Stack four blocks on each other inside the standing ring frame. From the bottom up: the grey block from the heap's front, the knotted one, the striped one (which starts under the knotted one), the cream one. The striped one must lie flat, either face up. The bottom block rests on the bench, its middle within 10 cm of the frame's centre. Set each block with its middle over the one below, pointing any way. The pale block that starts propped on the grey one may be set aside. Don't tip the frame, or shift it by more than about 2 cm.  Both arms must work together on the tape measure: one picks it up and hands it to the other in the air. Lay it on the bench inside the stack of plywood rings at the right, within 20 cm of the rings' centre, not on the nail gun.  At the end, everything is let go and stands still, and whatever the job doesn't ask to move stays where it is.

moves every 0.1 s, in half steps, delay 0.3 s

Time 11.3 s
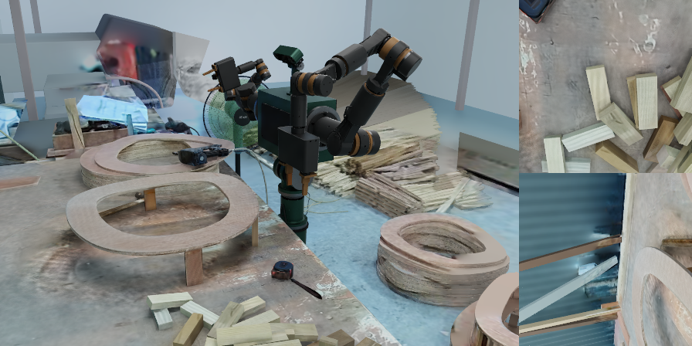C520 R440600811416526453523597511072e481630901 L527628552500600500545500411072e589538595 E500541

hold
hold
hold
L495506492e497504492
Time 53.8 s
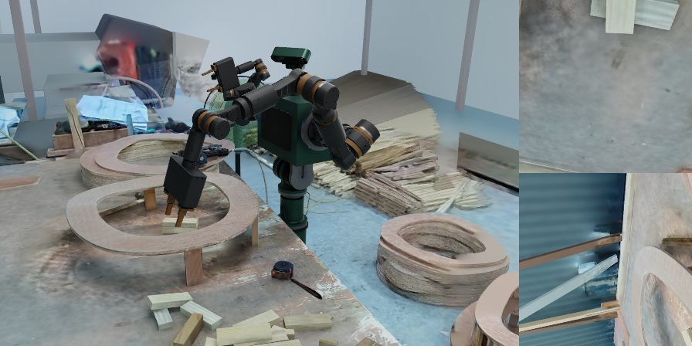C520 R439600811416526452523597511072e479630901 L444647544469595493553510416061e533563585 E530545

L520586494499498498500e493532481
L511534498e498512494
L503506501
hold
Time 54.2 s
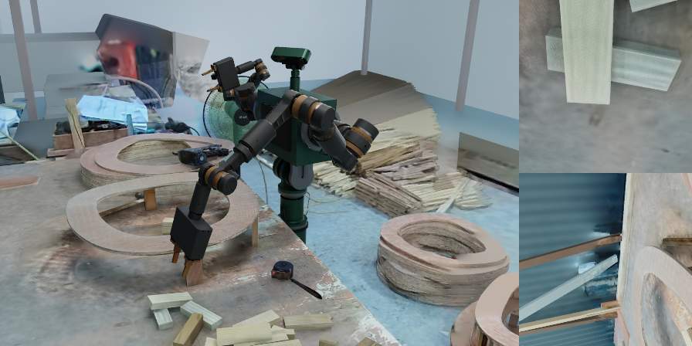C520 R439600811416526452523597511072e479630901 L448685540470595493553510416061e529577577 E530545

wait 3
L491506496
L481514496
L477518498502502499500
L479520497
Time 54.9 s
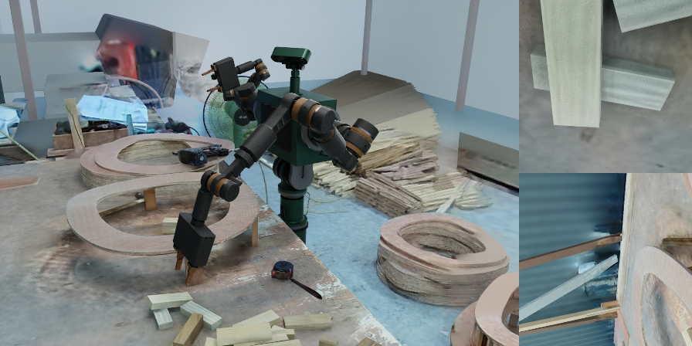C520 R439600811416526452523597511072e479630901 L448687539471595492554510416061e528579576 E530545

L478520495
L479520497
L477520498
L485514498500502500500
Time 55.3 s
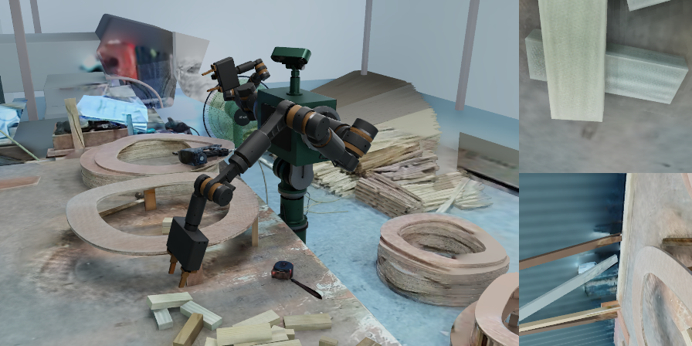C520 R439600811416526452523597511072e479630901 L444690538471595493553510416061e525584576 E530545

L485514498
L479516497
L477520498
L479520497500502500500
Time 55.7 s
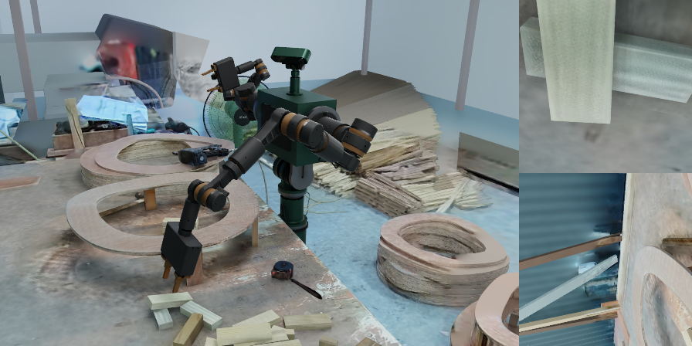C520 R439600811416526452523597511072e479630901 L440693537471595493553510416061e521589576 E530545

L479520497
L479520497
L479518497500502500500
L485514498
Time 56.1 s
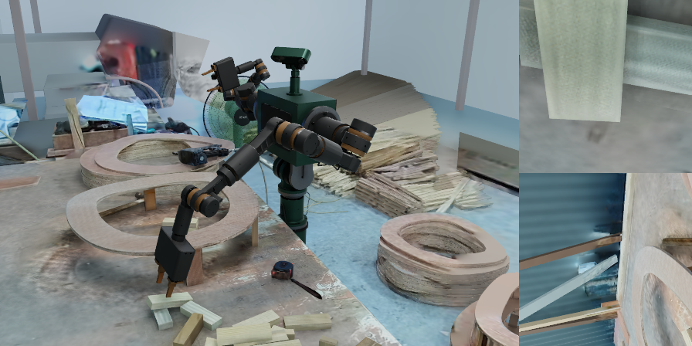C520 R439600811416526452523597511072e479630901 L435697536470595493552510415061e518596577 E530545

L491520501
L493526500
L493528500
L493528500
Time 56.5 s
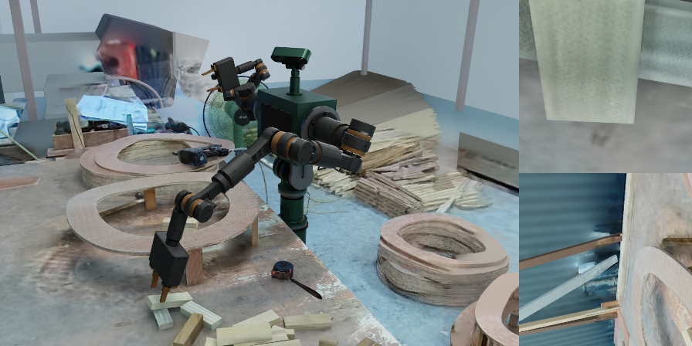C520 R439600811416526452523597511072e479630901 L432700535470595493552510415061e515602577 E530545

L492528498
L496518500
L498508501499502498460
L498500501500500500460
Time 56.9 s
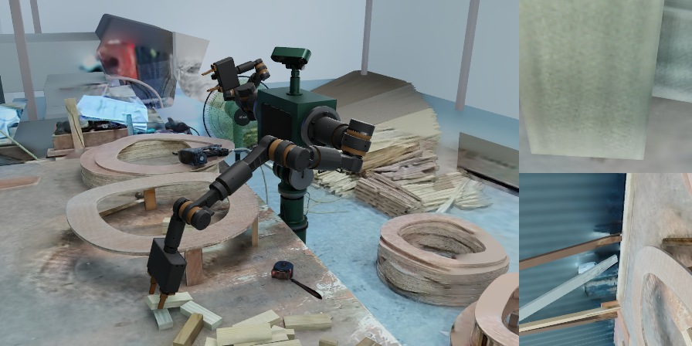C520 R439600811416526452523597511072e479630901 L430705535470595493552510415061e513609578 E530545

L500500500500500500460
L501500502500500500460
L500500500500500500461
L500500500502500499461
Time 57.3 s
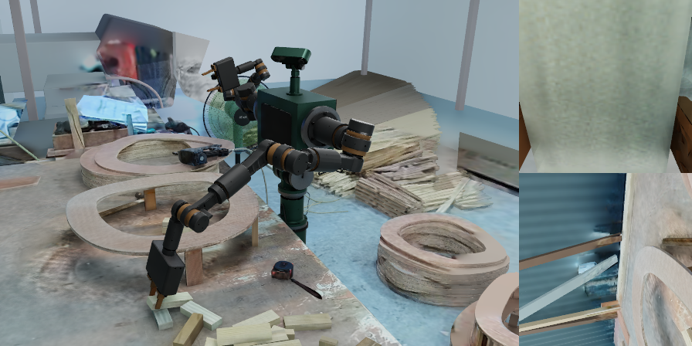C520 R439600811416526452523597511072e479630901 L429707535470595493551510414040e513612578 E530545

L500500500500500500461
L500474500
L500446500
L499418498
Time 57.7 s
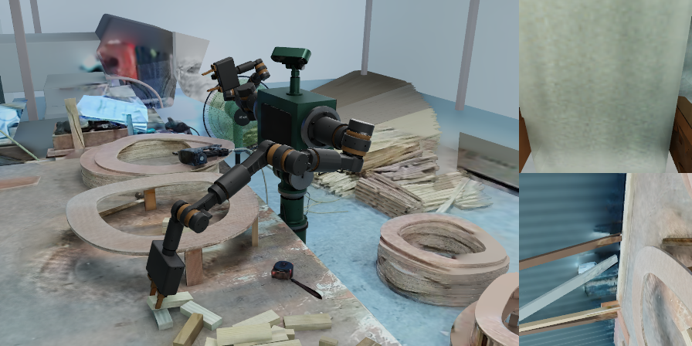C520 R439600811416526452523597511072e479630901 L429707535471595494551510414040e512612578 E530545

L497400499
L496392498
L496392498
L495398515499504498490
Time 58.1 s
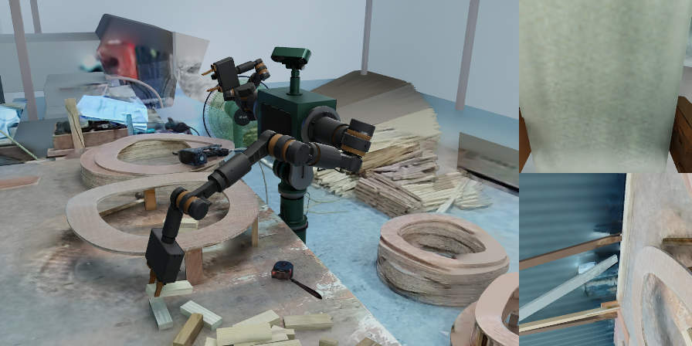C520 R439600811416526452523597511072e479630901 L429698536470595494551511414040e513605579 E530545

L494404535498508497490
L493420559498516494490
L490432577499520491490
L490440585499522491490
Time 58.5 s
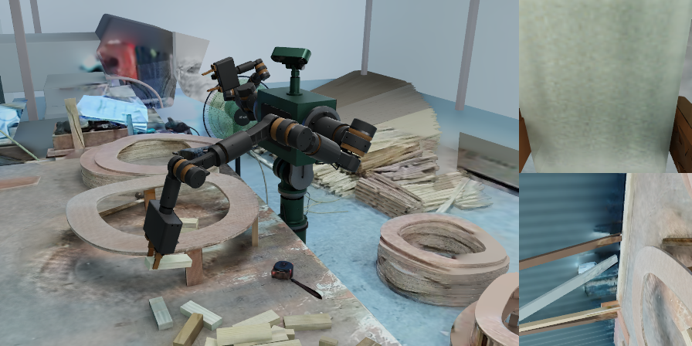C520 R439600811416526452523597511072e479630901 L429674538471596495549510414040e515592582 E530545

L490440585497522492490
L492438584497522492490
L491440586499522491490
L490442585499520491490
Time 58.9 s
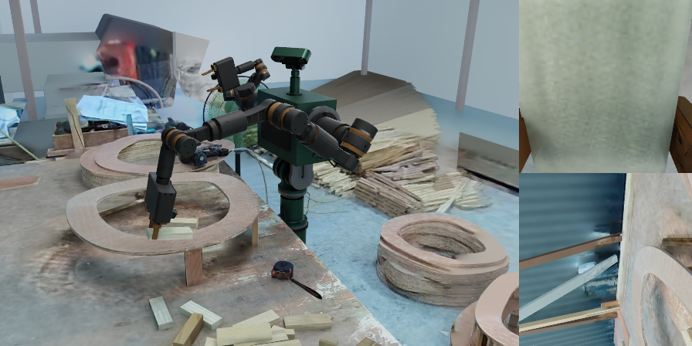C520 R439600811416526452523597511072e479630901 L428662552477597497539507408040e514584589 E530545

L490442585497520492490
L491442586496522490490
L491442586498522489490
L492468548500512496490
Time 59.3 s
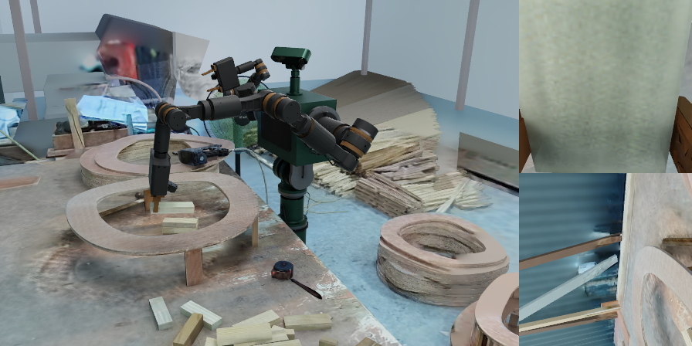C520 R439600811416526452523597511072e479630901 L426649572484599500523503403040e510579599 E530545

L495496510
hold
hold
hold
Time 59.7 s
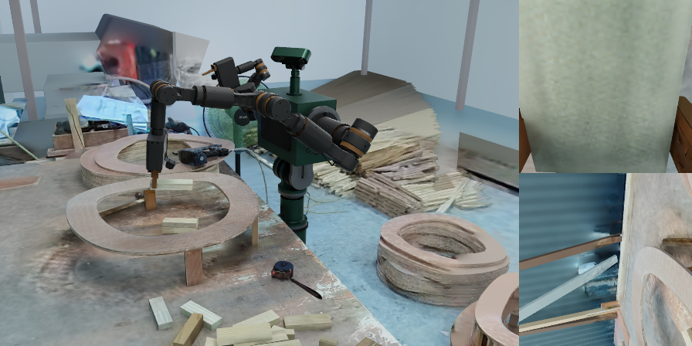C520 R439600811416526452523597511072e479630901 L424639586489599501511502401040e506581607 E530545

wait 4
L486530533499504498490e490508518
L457610618496510493490e464538559
L444698721494516490490e445574604
L470638661497512492490e463552573
L495644686502516492490e469562581
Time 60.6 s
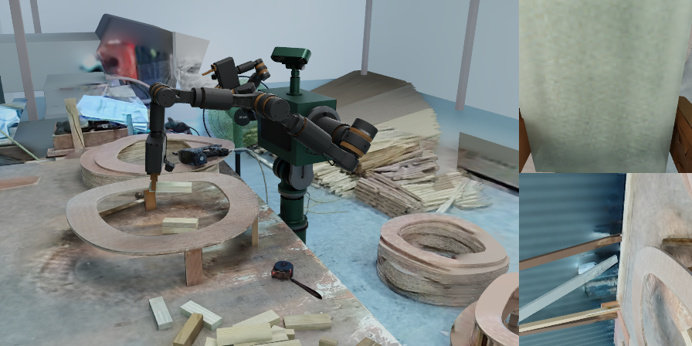C520 R439600811416526452523597511072e480630901 L423641587489599499510501401040e505582607 E530545

L508680738501520494490e471578602
L523626668503516491490e482556571
L519562590504508495490e493530538
L508528542e497512518
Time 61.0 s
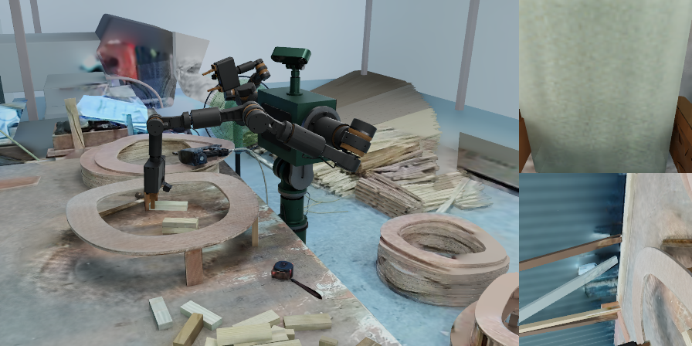C520 R439600811416526452523597511072e480630901 L415679632493600498499498400040e496594626 E530545

L506512517
hold
hold
hold
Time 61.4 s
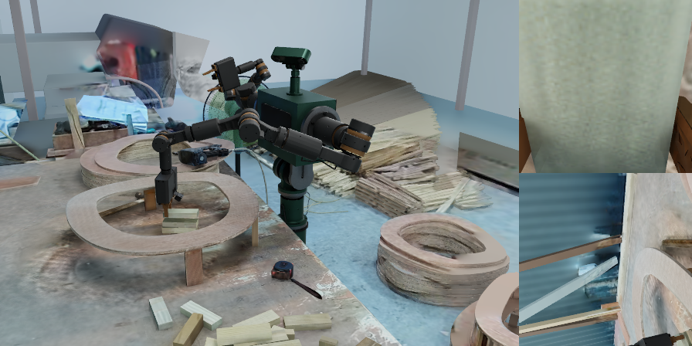C520 R439600811416526453523597511072e480630901 L418693653498600501492501400040e494602636 E530545

hold
L500508500
L500516500
L501516502
L501514502
L500508500498500501519
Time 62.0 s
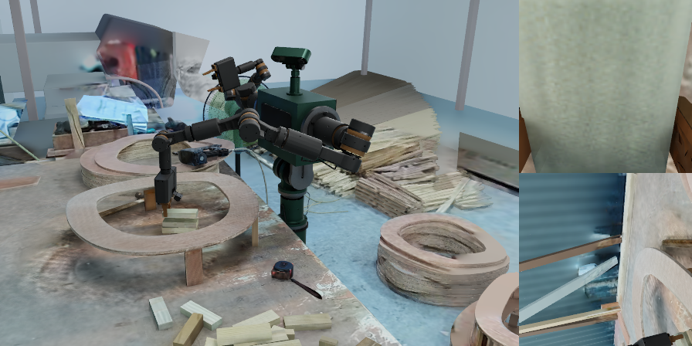C520 R439600811416526453523597511072e480630901 L418693652497600501493501400040e494602636 E530545

L502502499498500501519
L502498499499500498516
hold
hold
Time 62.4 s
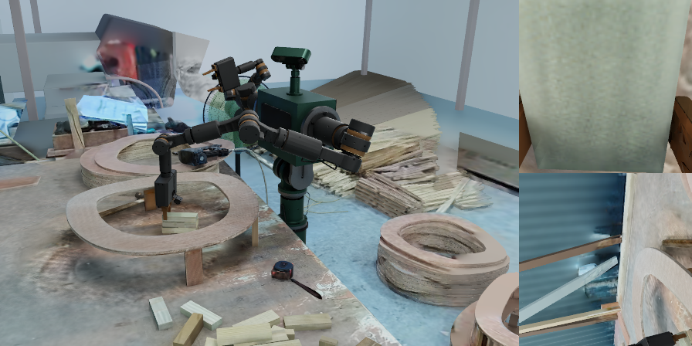C520 R439600811416526453523597511072e480630901 L418696652497600501493500400047e493603636 E530545

hold
hold
L502474499
L503448498
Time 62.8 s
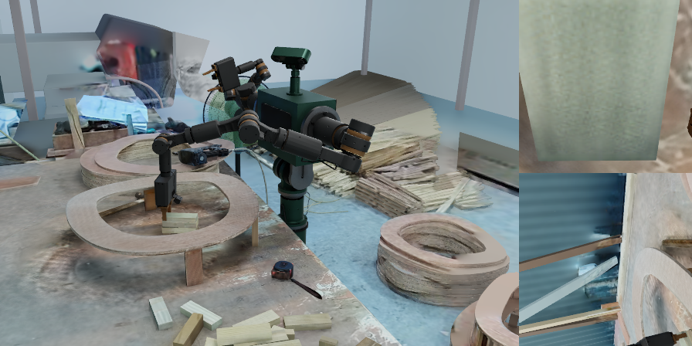C520 R439600811416526453523597511072e480630901 L417695652497600500493500400058e494603636 E530545

L526432481501502502514
L549428466500502500514
L562426455500502500507
L565436453500504500500
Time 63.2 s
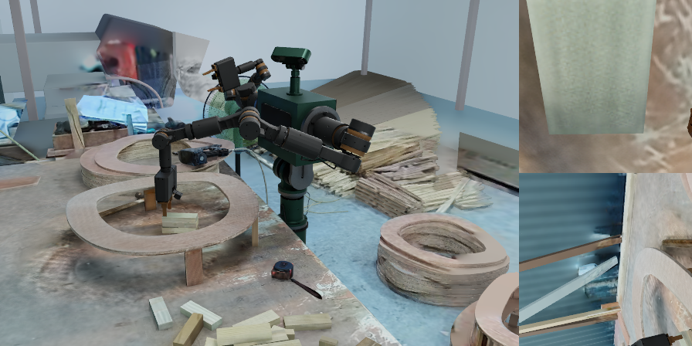C520 R439600811416526453523597511072e480630901 L419689651497600500492500400061e495598635 E530545

L568436451
L569436453500504500500
L569438453
L568440451500504500500
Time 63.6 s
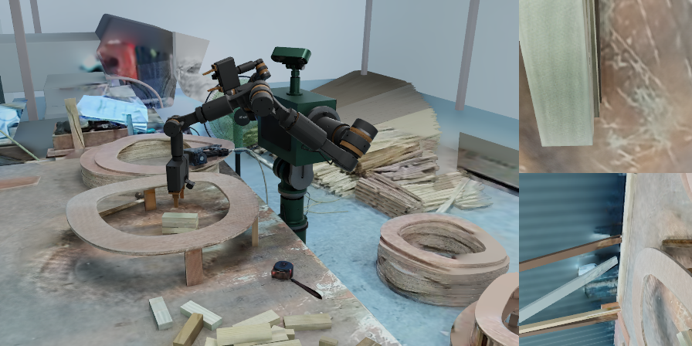C520 R439600811416526453523597511072e480630901 L433676642498600500490500400072e505576625 E530545

L570438450500504500500
L569438453500504500500
L569440453
L569440453500504500500
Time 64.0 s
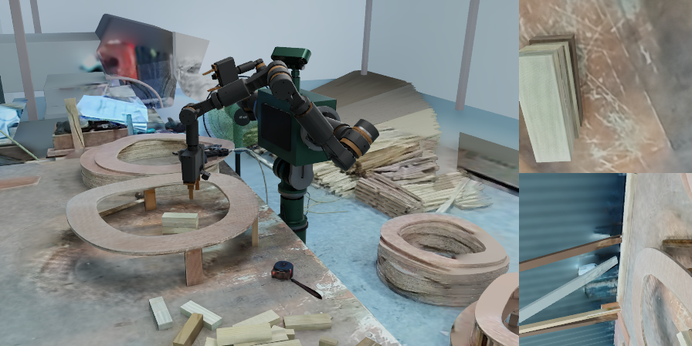C520 R439600811416526453523597511072e480630901 L448664632499600500487500401072e518560616 E530545

L569440453499504498500
L569440453500504500500
L538464471
L508488490
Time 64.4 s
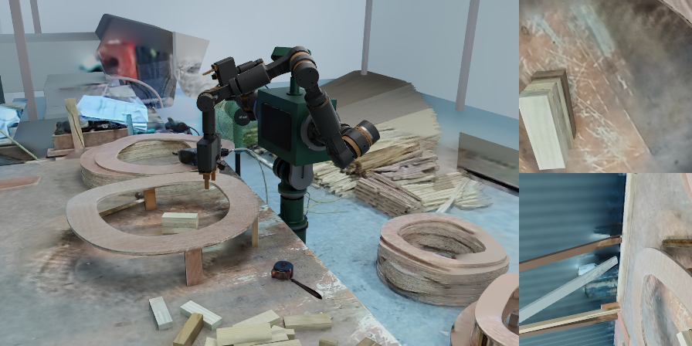C520 R439600811416526453523597511072e480630901 L461653624499600500484500401072e532551608 E530545

hold
hold
hold
L504508483499498498500e500502496
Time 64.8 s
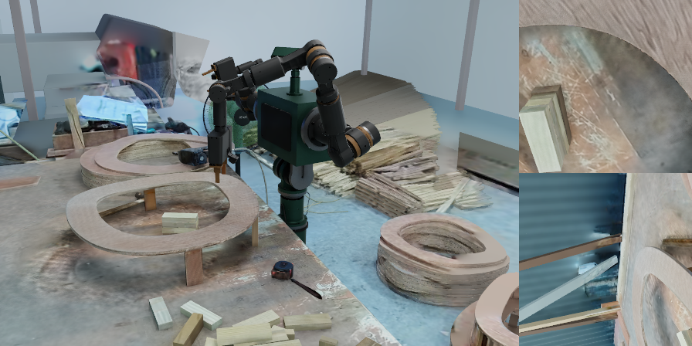C520 R439600811416526452523597511072e480630901 L471645618499600500482500402072e543546603 E530545

L519530440493494500500e508502483
L540556389486492500500e523502466
L570578358485492498500e533504451
L600594353488494496500e542508440
L625606372492496495500e549514433
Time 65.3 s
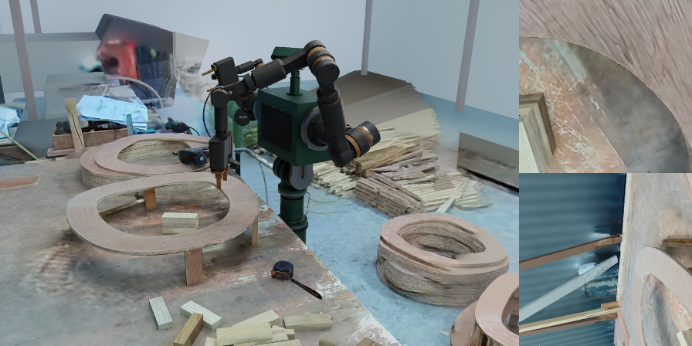C520 R439600811416526452523597511072e480630901 L472648612499600498484497401072e544546602 E530545

L638612411500500496500e553520430
L640608460508506495500e553524430
L627594502515508497500e550526437
L602576532518508503500e545524447
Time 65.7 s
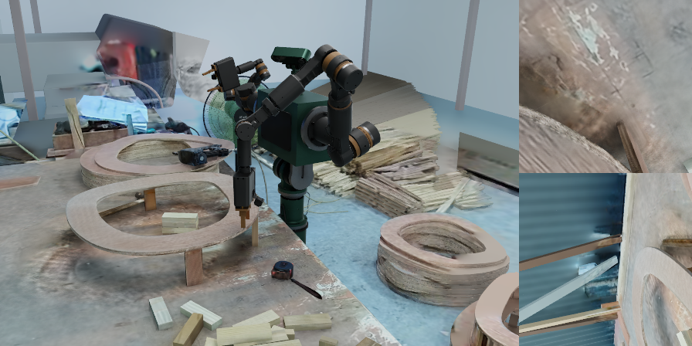C520 R439600811416526453523597511072e480630901 L495671580501599487487488402072e553549588 E530545

L573554543517508504500e534522461
L542530532511504502500e520514475
L516510514e508506490
L504502502
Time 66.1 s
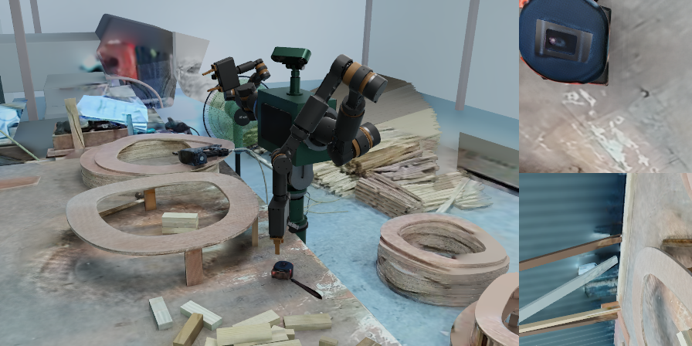C520 R439600811416526452523597511072e480630901 L519689581501600497481497402072e562553576 E530545

hold
hold
hold
L498512501
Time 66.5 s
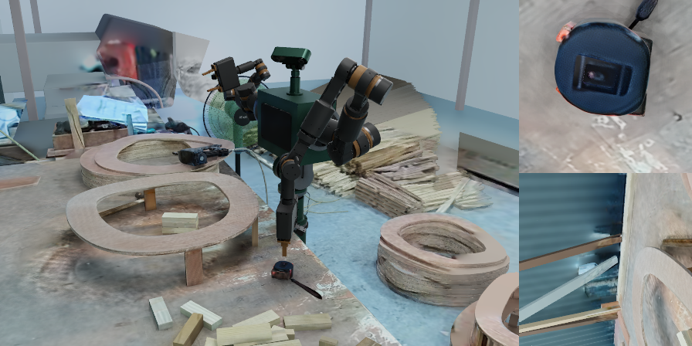C520 R439600811416526452523597511072e480630901 L523692584500600501479501402072e564555574 E530545

L497524502502502499500
L497528502
L497528502499502498500
L498518501
L498518501
L496524500502502499500
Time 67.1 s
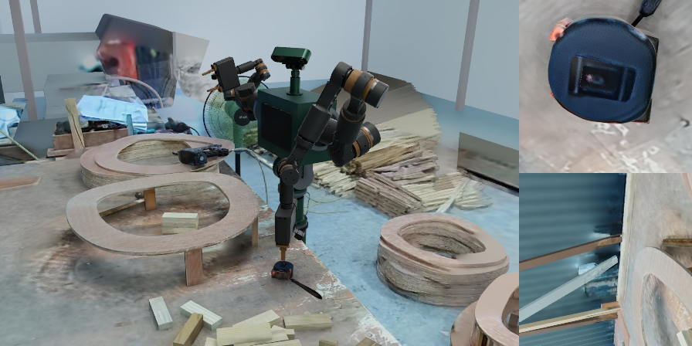C520 R439600811416526452523597511072e480630901 L522695584500600501479501402072e561557572 E530545

L498530501
L497530502500504500500
L499518503
L503518501
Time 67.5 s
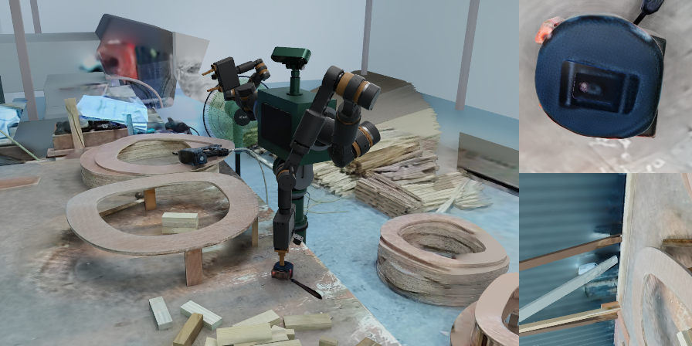C520 R439600811416526452523597511072e480630901 L522701584501600501478501403072e556560572 E530545

L500524500
L503528501
L503530501
L503530501
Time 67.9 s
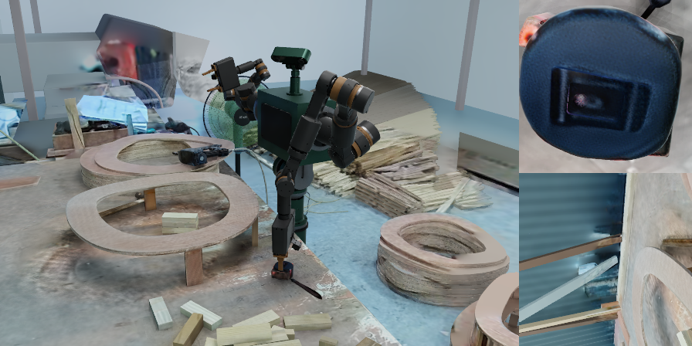C520 R439600811416526452523597511072e480630901 L521705585500600501476501403072e551563571 E530545

L502524499
L502512499499500498460
L502502499500500500460
L500500500500500500460
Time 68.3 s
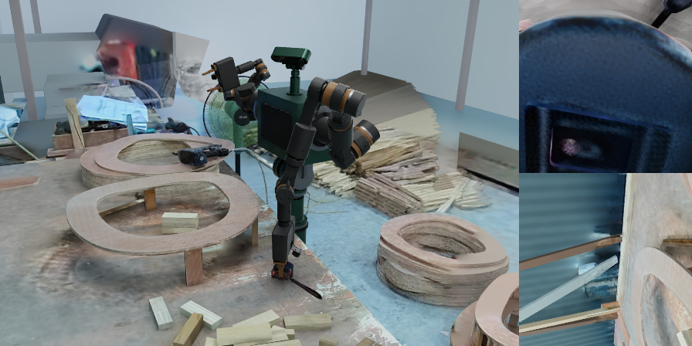C520 R439600811416526452523597511072e480630901 L521710585501600501476501403072e546566571 E530545

L500500500500498500460
L500500500500500500460
hold
L498470501
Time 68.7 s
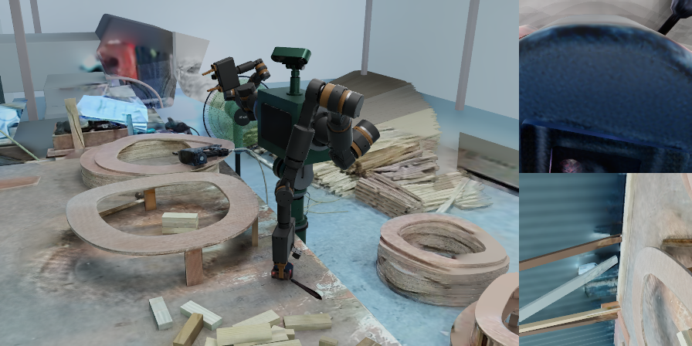C520 R439600811416526452523597511072e480630901 L521712585501600501476501403063e546567571 E530545

L498440501
L486412511511492502490
L478398521521486503490
L465394527527484504490
L463394531529482505490
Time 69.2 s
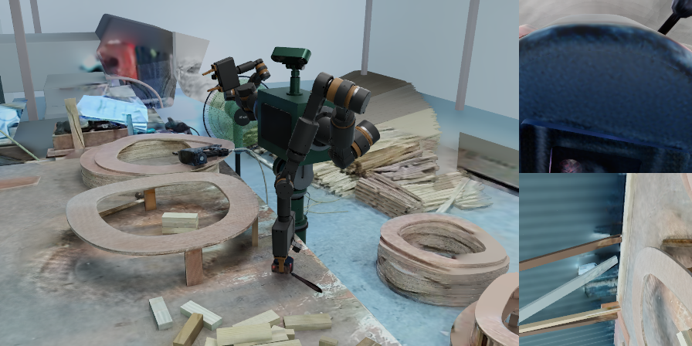C520 R439600811416526453523597511072e480630901 L521704585502600502476502403063e553563571 E530545

L464394533529482505490
L467394531529482505490
L479440516517490504490
L492484503
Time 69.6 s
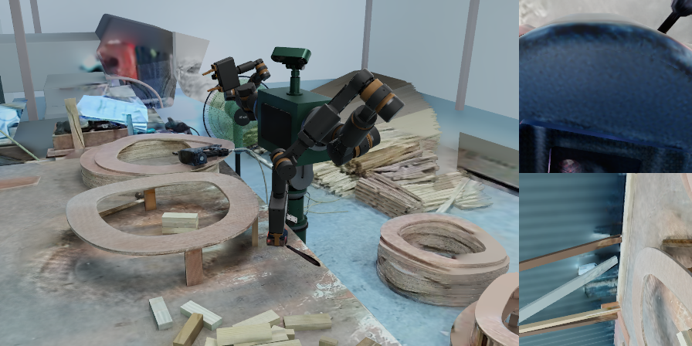C520 R439600811416526453523597511072e480630901 L516682592500598522489522403063e574562566 E530545

hold
hold
hold
hold
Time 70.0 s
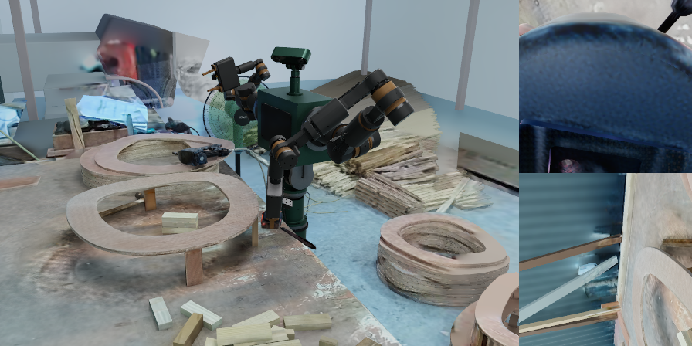C520 R439600811416526453523597511072e480630901 L512671595496595532495532405063e580562565 E530545

L491496497498496501490e493494504
L461480487496488500490e480486513
L422458479494478502490e459476524
L383436485493472507490e441470538
L351416508495470510490e424468548
L324396548504470514490e408470556
L310382600514474517490e398478563
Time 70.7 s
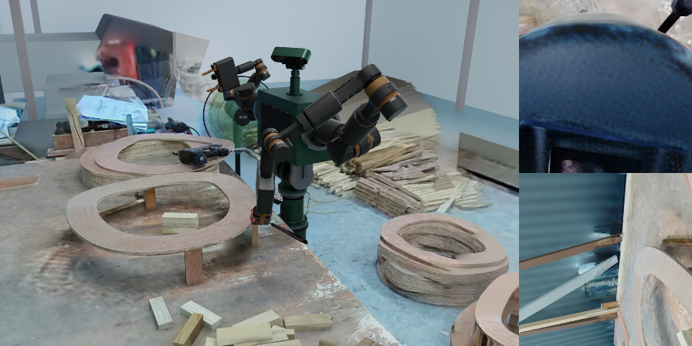C520 R439600811416526452523597511072e479630901 L504666592492595529503529404063e577559568 E530545

L311372654522482519490e392488569
L330368706533490515490e390498573
L363368742543496511490e393510573
L404376755548504505490e404518569
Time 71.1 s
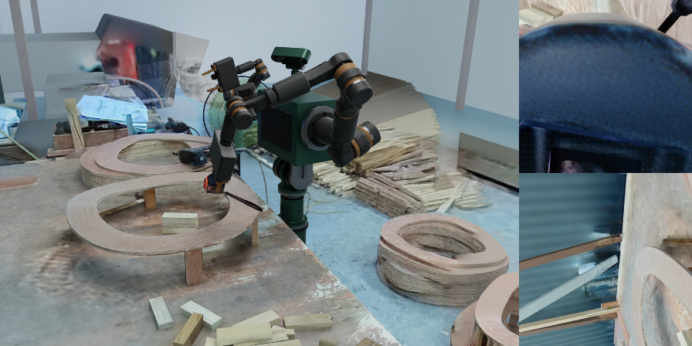C520 R439600811416526452523597511072e479630901 L462640606473591530523536410063e557553581 E530545

L444384742549508499490e414524562
L473398707544510495490e432524553
L494422654535510495490e449520540
L501454590521506496490e472514523
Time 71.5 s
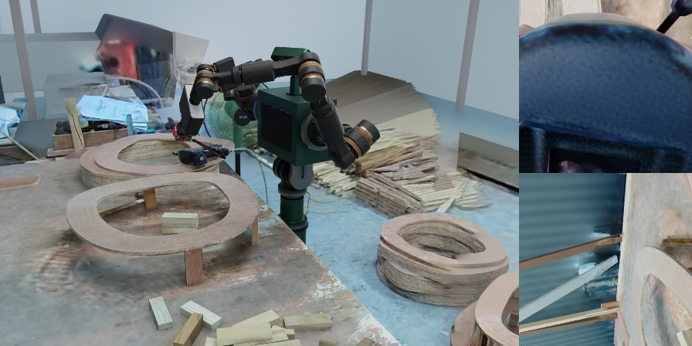C520 R439600811416526452523597511072e480630901 L436612656466575557522565427063e536555595 E530545

L500484533508502497490e489506509
L500498504
hold
hold
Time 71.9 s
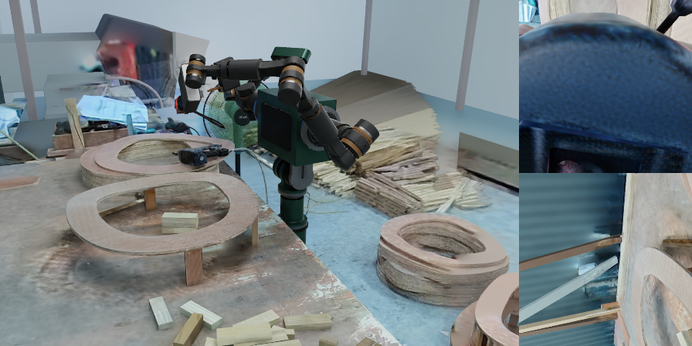C520 R439600811416526453523597511072e480630901 L434598683472562573521578441063e526558603 E530545

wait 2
E225476
E225476
E267490
E338499
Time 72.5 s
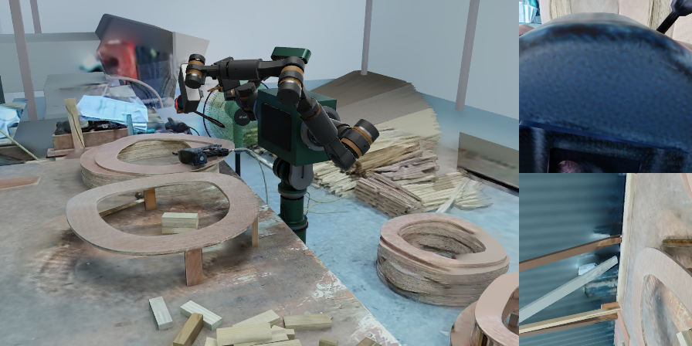C520 R439600811416526453523597511072e480630901 L434598684472562573521578442063e526558603 E524544

E409499
E474499
hold
hold
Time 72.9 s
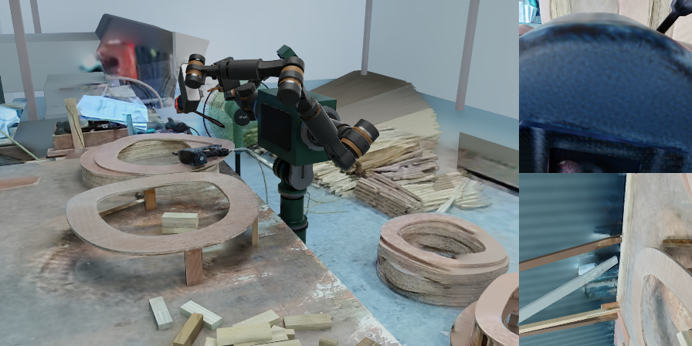C520 R439600811416526453523597511072e480630901 L434598684472562573521578442063e526558603 E480540

R500498498e500498500
R500494494498498500500e504494500
R500490490496496498500e508492502
R499484484496496496500e514482503
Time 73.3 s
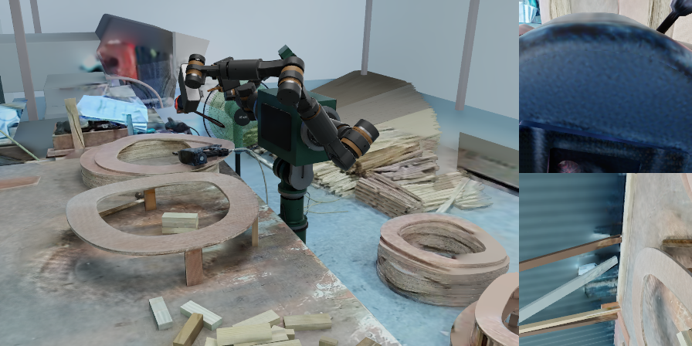C520 R439600811416526453523597511072e480630901 L434598684472562573521578442063e526558603 E475540

R499478478494496496500e518474505
R497476474492494494500e520470505
R495470470490492494500e520466503
R493464464490492494500e522456503
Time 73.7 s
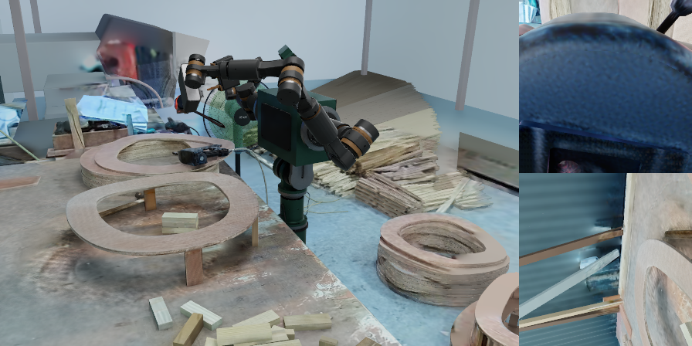C520 R439598808418526449525596510072e482627902 L434598684472562573521578442063e526558603 E475540

R492462458490492494500e522446501
R488458453490490492500e520440499
R484456447488488492500e518432497
R478454441488488492500e514426493
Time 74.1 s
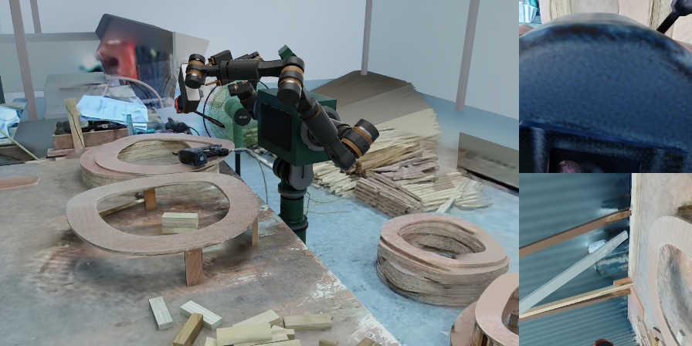C520 R438591801422525443528596504072e486619902 L434598684472562573521578442063e526558603 E475540

R475454435488488490500e508418488
R473456427488486490500e501412482
R469460421490484490500e491410476
R465464415490482490500e481408469
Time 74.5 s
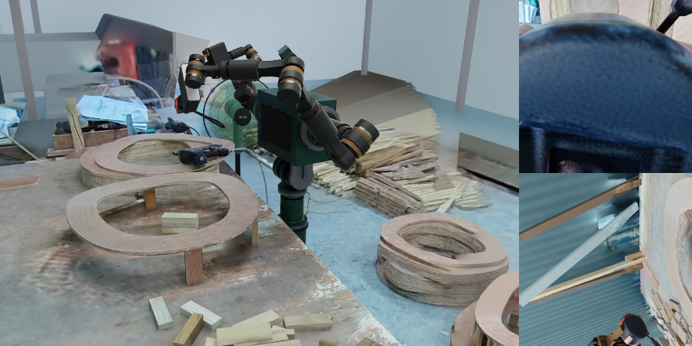C520 R435580789429523433534594497072e490604901 L434598684472562573521578442063e526558603 E475540

R464468408488482488500e471408463
R464476402488480488500e462408456
R464486396488478488500e450412450
R464496393491476484500e440416442
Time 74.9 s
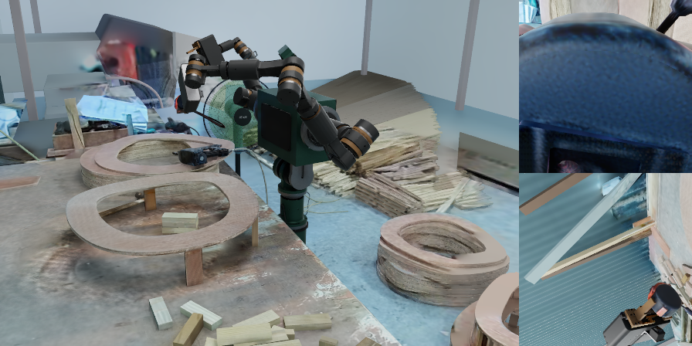C520 R429571771440521423541591493072e487586896 L434598684472562573521578442063e526558603 E475540

R466506389491474482500e428422435
R470514387489472482500e419434429
R476526387487472479500e411446424
R484534391487470477500e405460420
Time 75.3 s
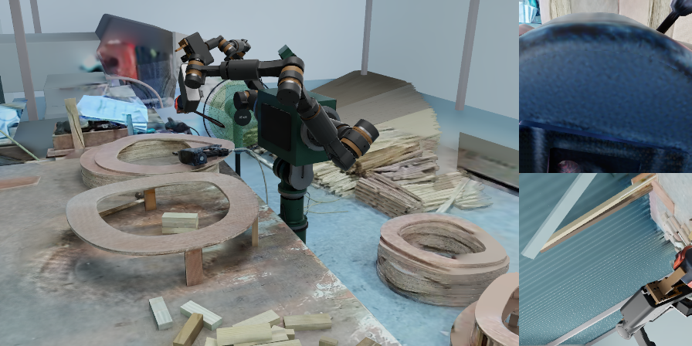C520 R421567749456518412551586492072e476568885 L434598684472562573521578442063e526558603 E475540

R492546396489468478500e395476418
R494550400485468473500e393488414
R504554404485468471500e393500410
R509560414485468469500e395516412
